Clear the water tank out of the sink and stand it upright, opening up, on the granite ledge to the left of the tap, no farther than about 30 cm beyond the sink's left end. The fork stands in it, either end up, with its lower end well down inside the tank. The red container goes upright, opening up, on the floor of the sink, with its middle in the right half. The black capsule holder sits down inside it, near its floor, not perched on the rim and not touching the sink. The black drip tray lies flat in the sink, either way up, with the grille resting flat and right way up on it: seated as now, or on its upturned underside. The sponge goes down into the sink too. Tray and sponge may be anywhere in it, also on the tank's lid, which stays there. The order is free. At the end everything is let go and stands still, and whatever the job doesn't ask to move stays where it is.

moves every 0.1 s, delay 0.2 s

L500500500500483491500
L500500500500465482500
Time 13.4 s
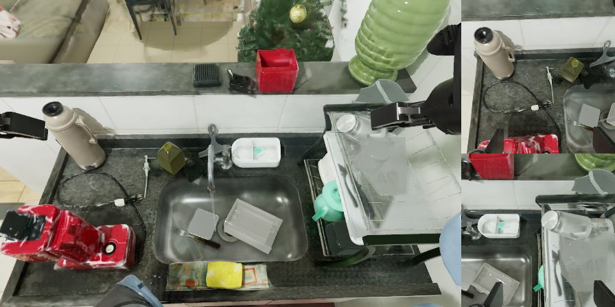C557 R578591329501588548600498502088 L412593322499589546600501500087

L500500500500449474500
L500500500500438468500
L500500500500432465500
L500500500500429463500
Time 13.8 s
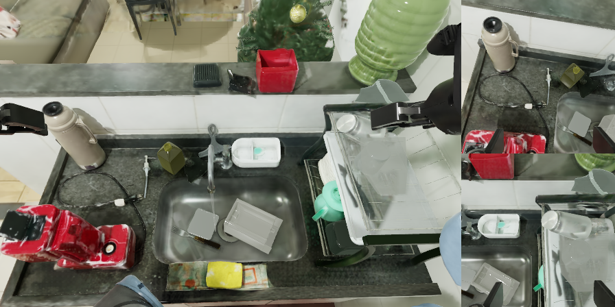C557 R578591329501588548600498502088 L412593322499589546595486529087

L500500500500445472500
L500499500500462481500
L500499500500479489500
L500499501500490495500
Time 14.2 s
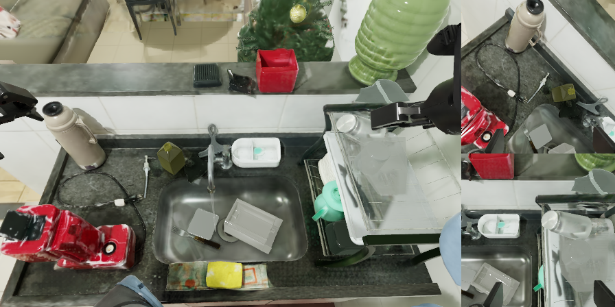C557 R578591329501588548600498502088 L412594322499589546560464571087

L500499501501495498500
hold
hold
hold
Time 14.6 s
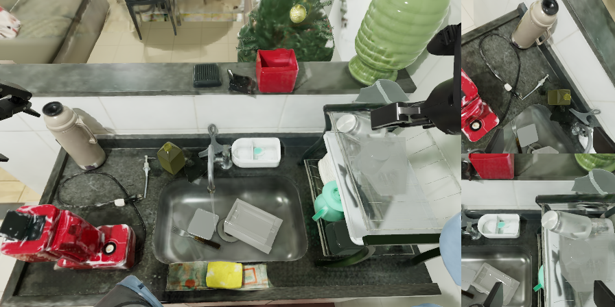C557 R578591329501588548600498502088 L412593322499589546552461576087

hold
hold
hold
L501502502499501499500
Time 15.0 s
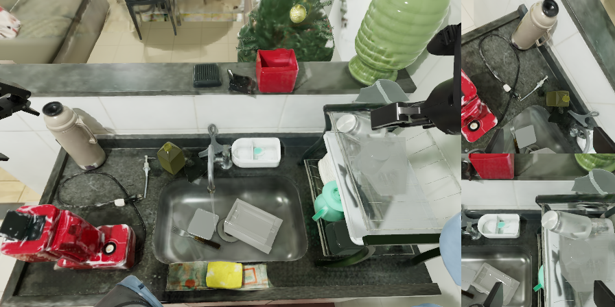C557 R578591329501588548600498502088 L412593323499589546551461576087

L503504508498501498500
L508509518496501495500
L514515532494501493500
L523522546492500491500
L536532560489500489500
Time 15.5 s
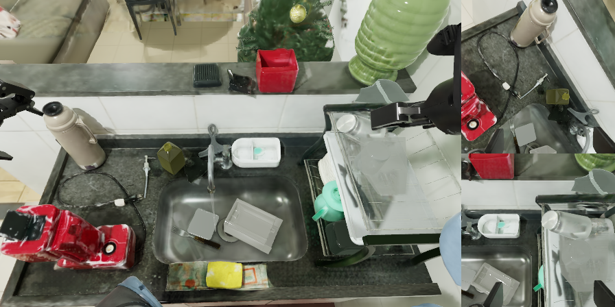C557 R578591329501588548600498502088 L414595325502590545551461577087

L552544572486500489500
L572558581483500489500
L562549564486500492500
L580561566485500493500
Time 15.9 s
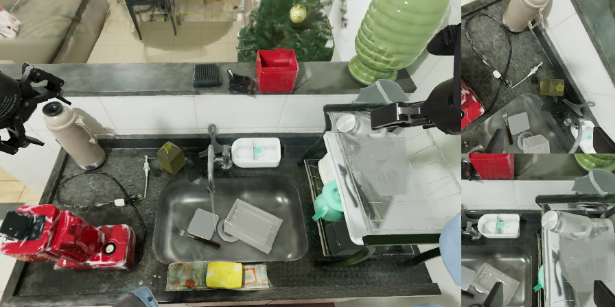C557 R578591329501588548600498502088 L423603340510593536548464580087

L600574564483499495500
L584562550487499497500
L608578548485499499500
L583559533489499500500
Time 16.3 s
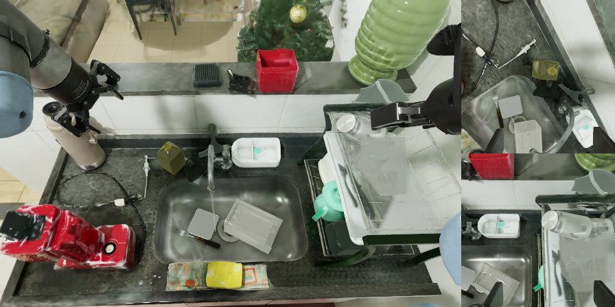C557 R578591329501588548600498502088 L442618356516596523546472584087

L609578530487499501500
L584560520490500501500
L612581514488500503500
L587564508491500503500
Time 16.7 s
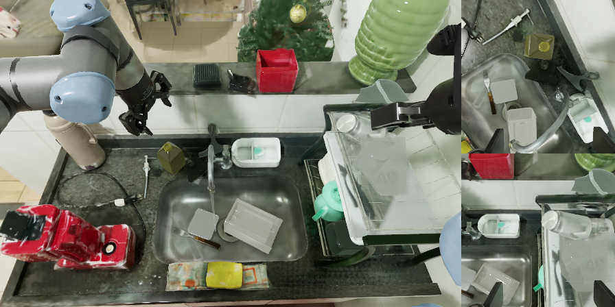C557 R578591329501588548600498502088 L465635364516598513546481587087

L614585498489500505500
L589567495492499504500
L612587483491499506500
L586568484493499505500
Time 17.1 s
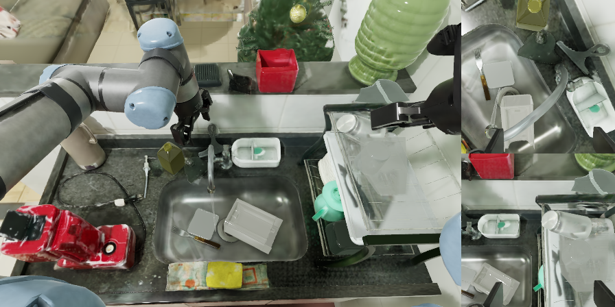C557 R578591329501588548600498502088 L489652366513599505546489588087

L606586469492499507500
L580566474494500506500
L596582459494500508500
L572563467496500506500
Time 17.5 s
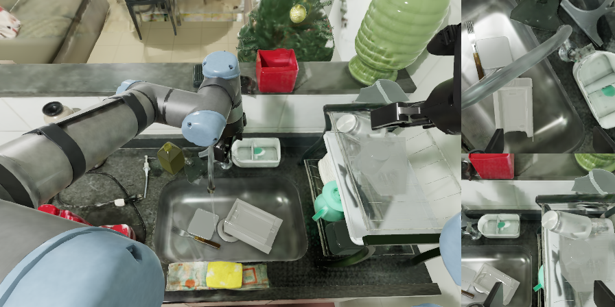C557 R578591329501588548600498502088 L513670361509600498546497589087

L582576454496500508500
L585583444497500508500
L567568453497500507500
L565568449498500507500
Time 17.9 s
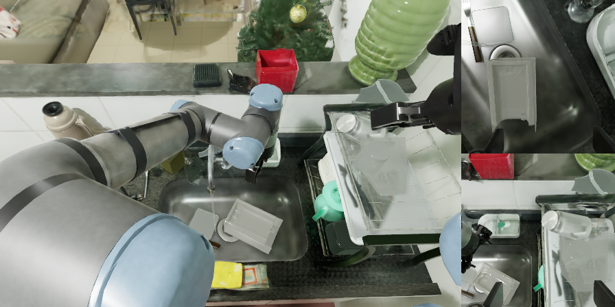C557 R578591329501588548600498502088 L532687351503600495546503589087

L554560453498500506500
L543549460499500505500
L529535472500500504500
L518521483
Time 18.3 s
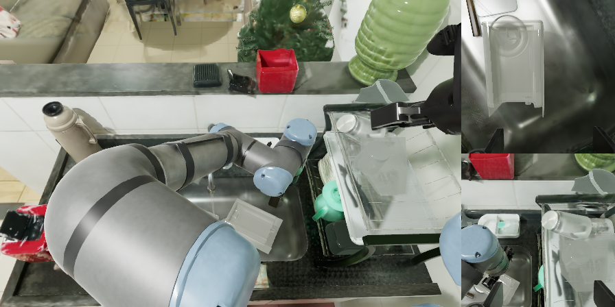C557 R578591329501588548600498502088 L547703339497600493546508588087

L509512492
L505506497
L502503499
L501502500
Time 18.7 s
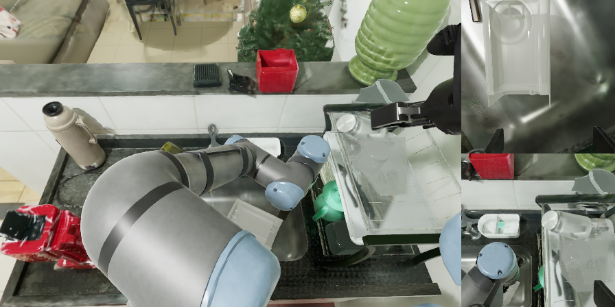C557 R578591329501588548600498502088 L551708335495600493546508588087

hold
hold
hold
hold
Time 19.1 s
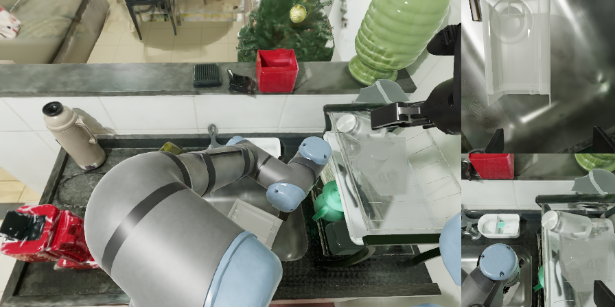C557 R578591329501588548600498502088 L552709335495600493546508588087

hold
L500505500499500500460
L499511500499500500460
L499517500499499500460
L499517501
L499519501500499500460
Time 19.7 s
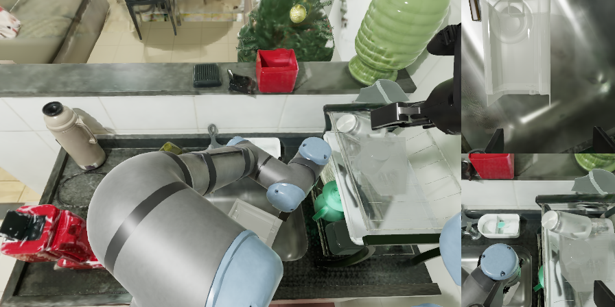C557 R578591329501588548600498502088 L552710335495600493546509588078

L499521500500500500468
L499523500500500500482
L499520499500500500482
L498521499500500500488
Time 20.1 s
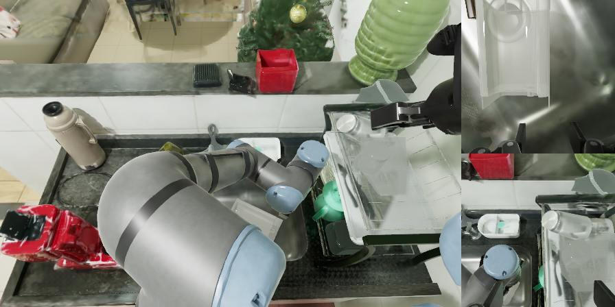C557 R578591329501588548600498502088 L552715335495600493546509589042

L498521500
L498523500
L498520500
L498521500
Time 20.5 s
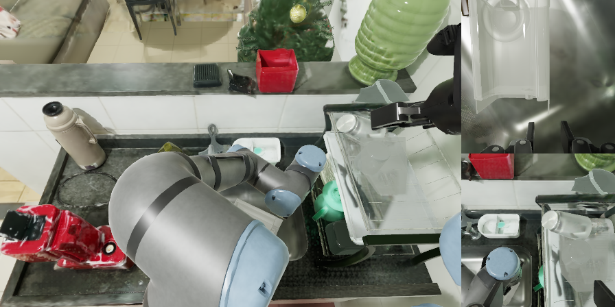C557 R578591329501588548600498502088 L552719335495600493546509589029

L498522499
L498523499
L498520499
L498520499
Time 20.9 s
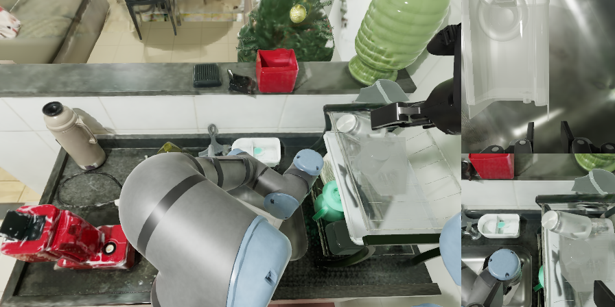C557 R578591329501588548600498502088 L552724335495600493546509589030

L498519500
L498519500
L498516500
L499515500
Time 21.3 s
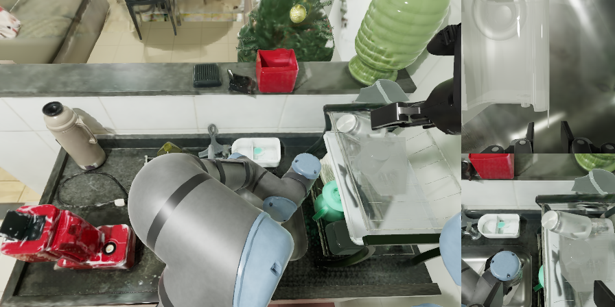C557 R578591329501588548600498502088 L551729335495600493546509589030

L499514500
L499513500
L500512500
L500511500
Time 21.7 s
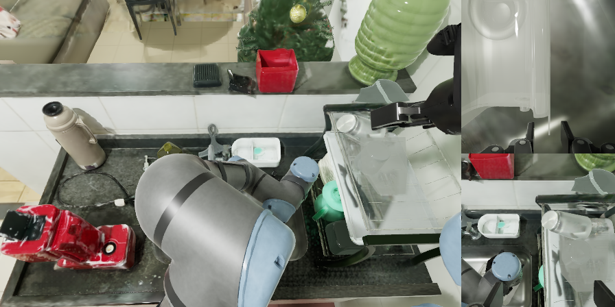C557 R578591329501588548600498502088 L551733335495600493546509589030

L500511500
L500510500
L500509500
L500508500
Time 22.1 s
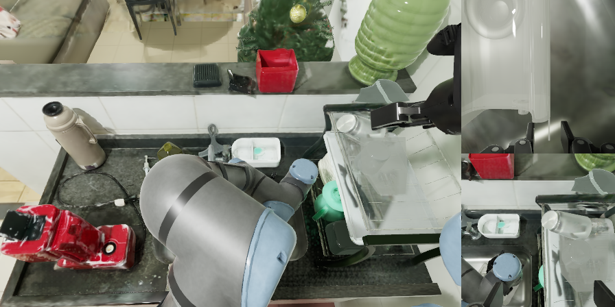C557 R578591329501588548600498502088 L551735335495600493546509589030

L500507500
L499506500
L499505500
L499505500
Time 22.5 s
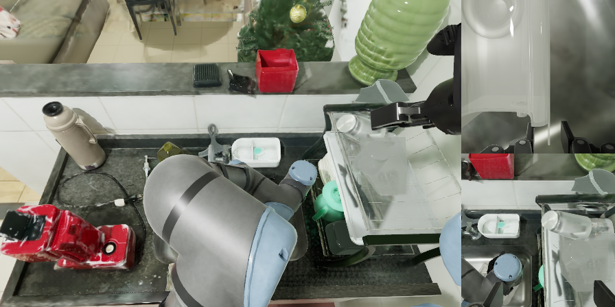C557 R578591329501588548600498502088 L551737335495600493546509589030

L500505500
L500505500
L500504500
L500504501
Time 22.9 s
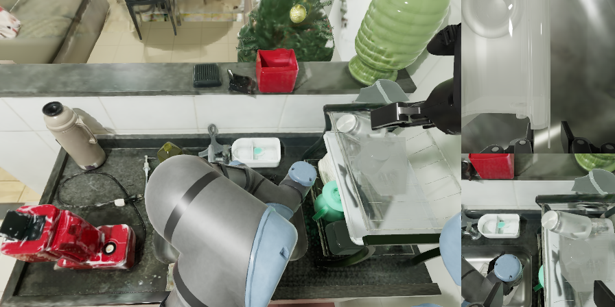C557 R578591329501588548600498502088 L551738335495600493546509589030

L500504500
L500504500
L499504500
L499504500
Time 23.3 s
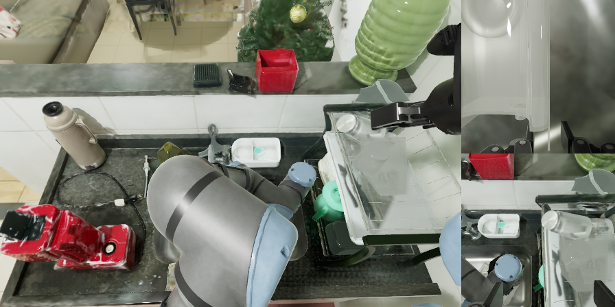C557 R578591329501588548600498502088 L551739335495600493546509589030

L499504500
L500504500
L500503500
L500502500
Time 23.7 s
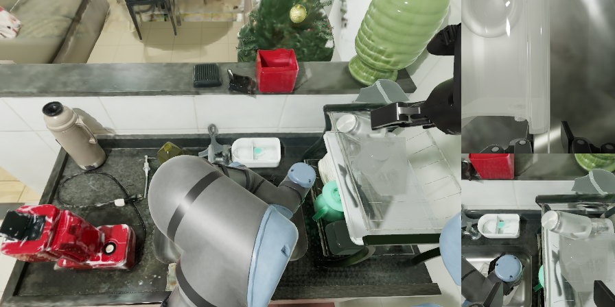C557 R578591329501588548600498502088 L551740335495600493546509589030

hold
hold
hold
L500500500500499500470
L500500500500499500470
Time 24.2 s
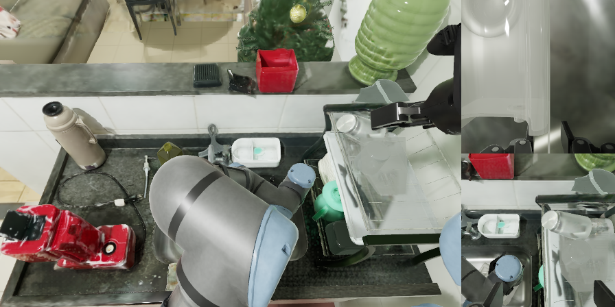C557 R578591329501588548600498502088 L551741335495600493546509589030

L500500500500499500470
hold
L500500500500500500479
L500500500500500500495
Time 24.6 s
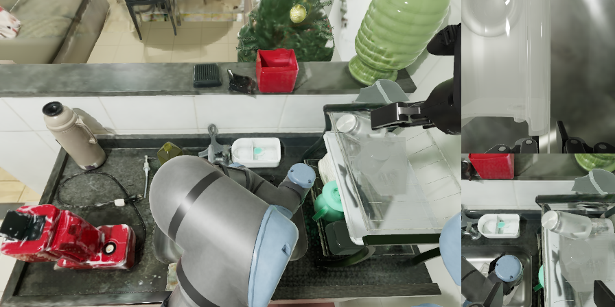C557 R578591329501588548600498502088 L551741335495600493545509589005

hold
hold
hold
hold
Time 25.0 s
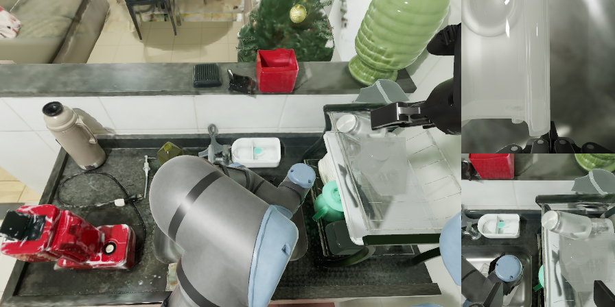C557 R578591329501588548600498502088 L551741335495600493545509589003

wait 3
L500494499
L500488499
L501482498
L501478498
L502476497
L502475497
L502474496
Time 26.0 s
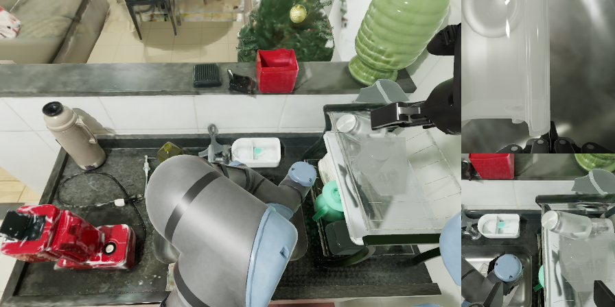C557 R578591329501588548600498502088 L551737335495600492545509589003

L502475496
L502481497
L502487498
L501492499
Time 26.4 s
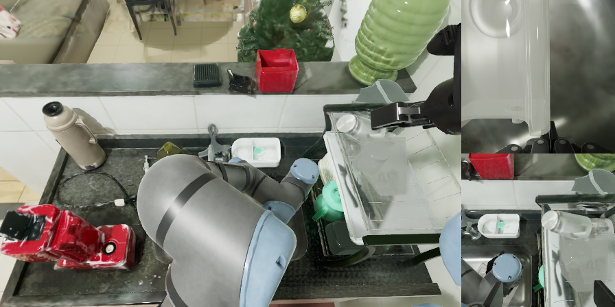C557 R578591329501588548600498502088 L551732334495600492545509589003

L501495499
L501496499
L501497499
hold
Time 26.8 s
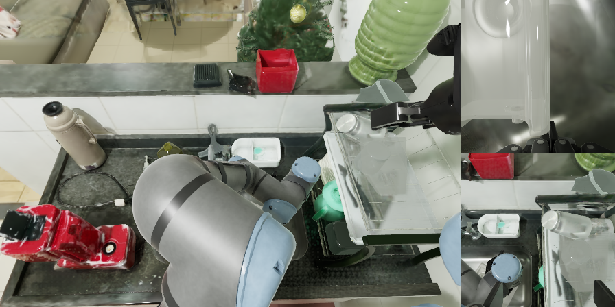C557 R578591329501588548600498502088 L552730334495600492545509589003

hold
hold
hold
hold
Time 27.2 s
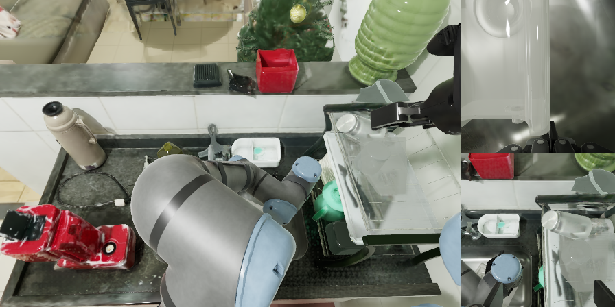C557 R578591329501588548600498502088 L552729333495600493545509589003

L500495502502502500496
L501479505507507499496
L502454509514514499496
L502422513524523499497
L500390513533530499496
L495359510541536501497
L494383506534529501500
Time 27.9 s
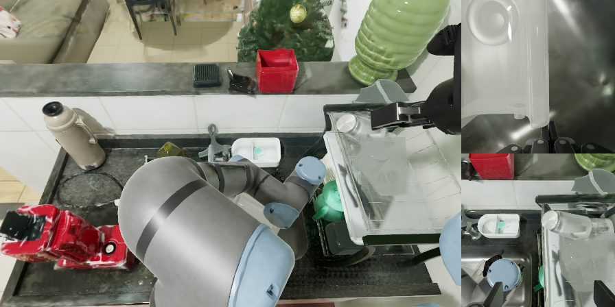C557 R578591329501588548600498502088 L552717336496600507556497583000

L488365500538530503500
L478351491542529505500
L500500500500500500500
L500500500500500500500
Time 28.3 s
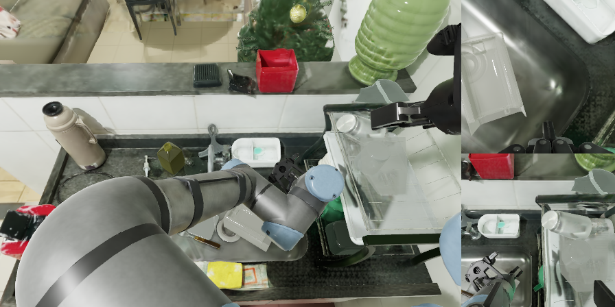C557 R578591329501588548600498502088 L551685337501592538576475560000

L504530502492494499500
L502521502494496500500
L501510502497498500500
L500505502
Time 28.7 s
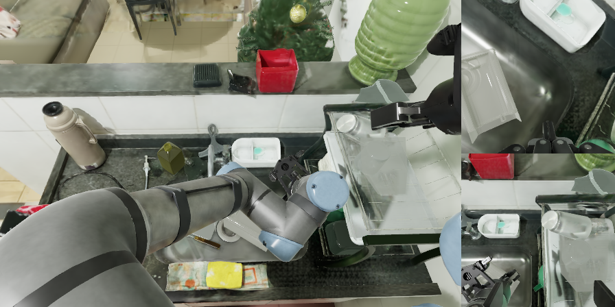C557 R578591329501588548600498502088 L551684337501592539576474559000

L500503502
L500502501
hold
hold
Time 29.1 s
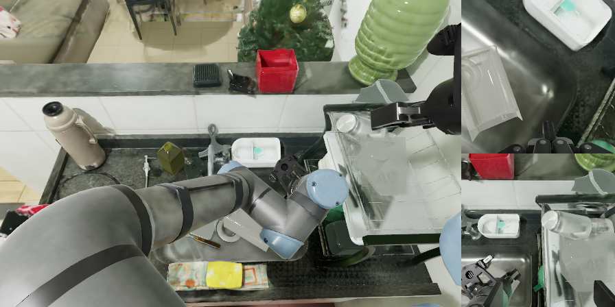C557 R578591329501588548600498502088 L551685337501593538576475560000

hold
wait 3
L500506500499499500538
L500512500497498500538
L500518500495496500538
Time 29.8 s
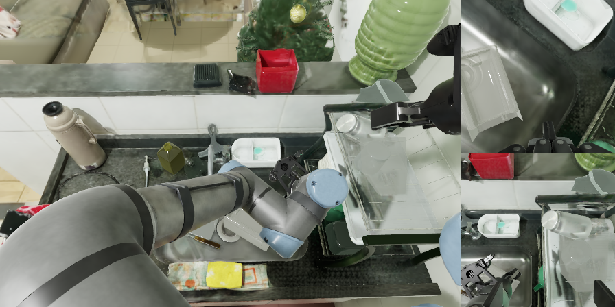C557 R578591329501588548600498502088 L551685337501593538576475560000

L500521499493495500538
L500522499493495500528
L500523499493495500513
L500524499493495500500
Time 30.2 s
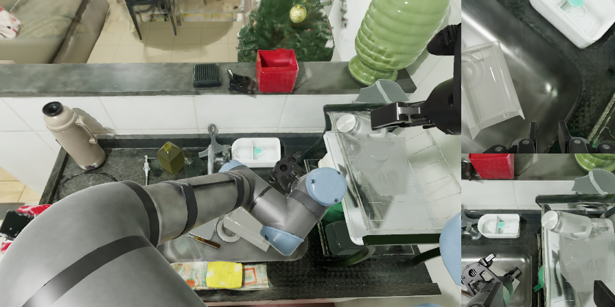C557 R578591329501588548600498502088 L551690337500594534574477564038

L500525499492495500500
L500525499492494500500
L500524499492494500500
L500524499492494500500
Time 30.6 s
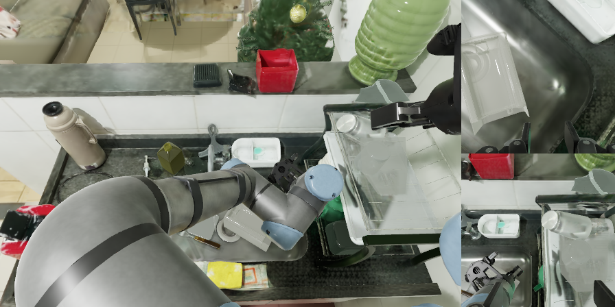C557 R578591329501588548600498502088 L551695337499596528571481568038

L500524499492495500500
L501525499492495500500
L501525499492495501500
L501524499493495501500
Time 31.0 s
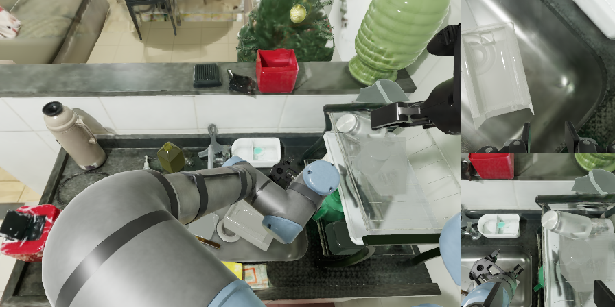C557 R578591329501588548600498502088 L551701336497598521568486572038

L500524499493494501500
L500524499493494500500
L500525499493494500500
L500525499492494500500
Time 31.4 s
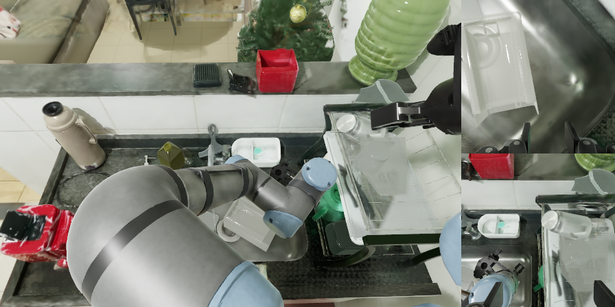C557 R578591329501588548600498502088 L551707336496599515565491576038

L500524499492495500500
L500524499492495500500
L500523499493495500500
L500523500493495500500
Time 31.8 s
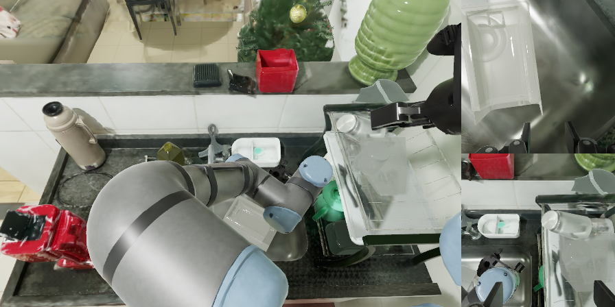C557 R578591329501588548600498502088 L551713336495600509561496579038

L500521500494495500500
L501520500494496500500
L501518499495496500500
L501515499495497500500
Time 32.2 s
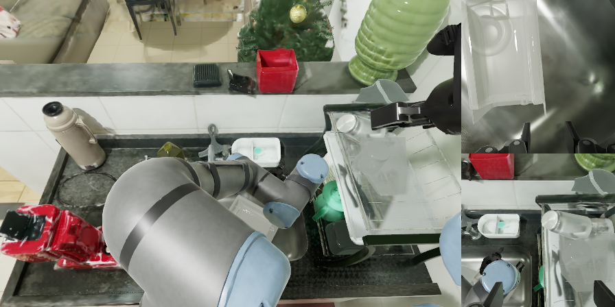C557 R578591329501588548600498502088 L551718336495600503558500582038

L500513499496497500500
L500512499496497500500
L500511500496497500500
L500510500497498500500
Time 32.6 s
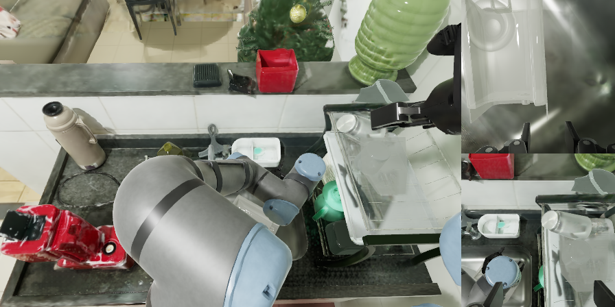C557 R578591329501588548600498502088 L551722336495600499555504583038

L500510500497498500500
L500509500497498500500
L500508499497498500500
L500507499
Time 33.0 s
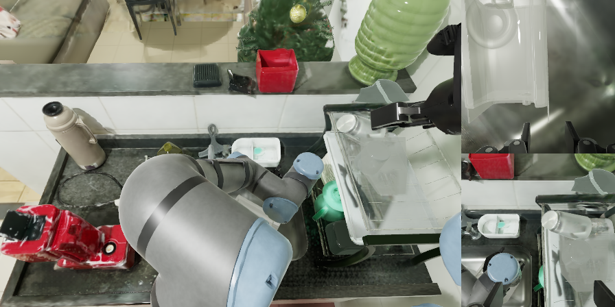C557 R578591329501588548600498502088 L551724336495600496554506584038

L500507499
L500506500498499501500
L500505500
L500505500
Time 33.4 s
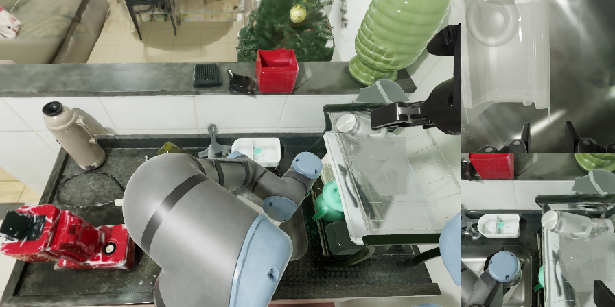C557 R578591329501588548600498502088 L551726336495600494553507585038

L500505500499499500500
L500505500
L500504500498499500500
L500504500
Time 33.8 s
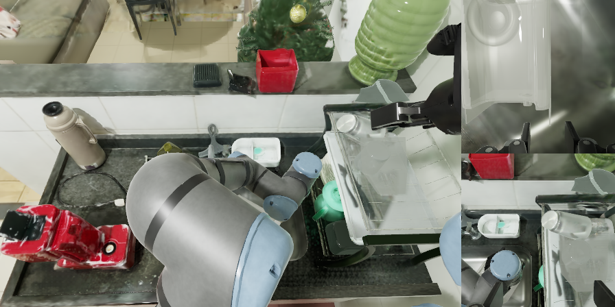C557 R578591329501588548600498502088 L551727336495600493552509585038

L500504500
L500504499498499500500
L500504500
L500504500
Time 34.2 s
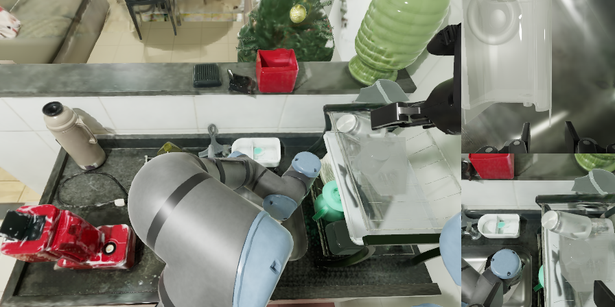C557 R578591329501588548600498502088 L551728336495600492552510585038

L500504500
L500503500
hold
hold
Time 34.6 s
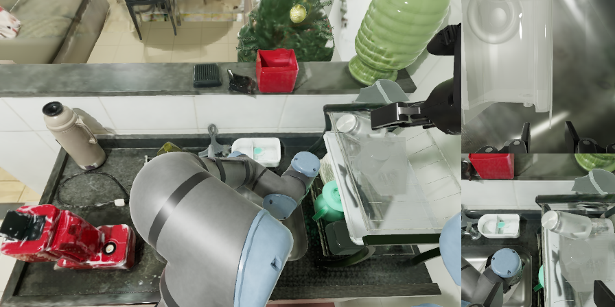C557 R578591329501588548600498502088 L551729336495599491551511585038

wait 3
L500504501501500500492
L500508502501500500492
L500512502502501500492
L500511502
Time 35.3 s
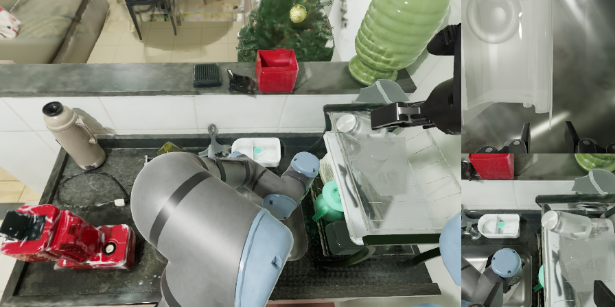C557 R578591329501588548600498502088 L551730336495599491551510585038

L500512501
L500512500
L500512499
L500512498
